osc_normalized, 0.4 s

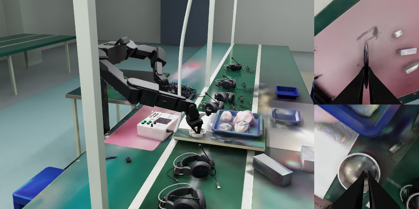R 628 -191 81, 26 20 -95, 59 -81 -1, 9. L 284 273 41, 18 -9 -98, -49 -87 -1, 9. Camera 954 -1725 812, -33 88 -34, 94 35 0

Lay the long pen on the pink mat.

[0.000, -0.003, -0.011, 0.000, 0.000, 0.000, 0.94, 0.004, 0.003, -0.066, 0.000, 0.000, 0.000, 0.94]
